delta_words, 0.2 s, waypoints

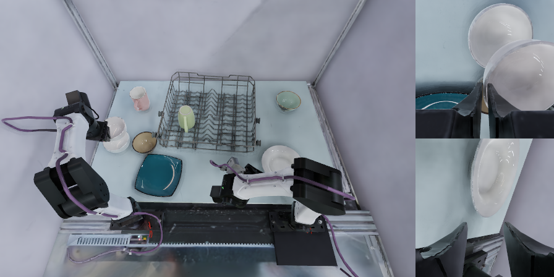R 202 761 263, 49 55 68, 45 -83 34, 42. L -424 690 413, -32 92 23, 8 -21 97, 4. Camera 855, -2 86 51, 100 2 0

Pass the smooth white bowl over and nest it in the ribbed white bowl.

R right 9 up 4 away 1 tipaway 2 ccw 1 tipright 5 open 1 L left 14 down 5 away 1 tipnear 1 ccw 3 tipleft 1 close 4
